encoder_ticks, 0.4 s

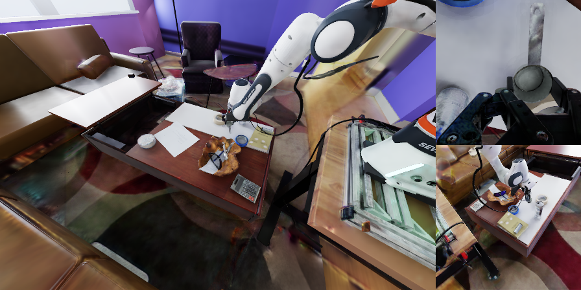R joints -5 82 -6 -75 -3 169 47, 681 -135 77, 19 -12 -97, 75 66 6, 52. Camera 327 517 686, 37 -54 -76, -80 -60 4
1991,2981,1982,1199,2016,3968,2580,52

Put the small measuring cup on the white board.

1983,3080,1979,1333,2020,3953,2586,12
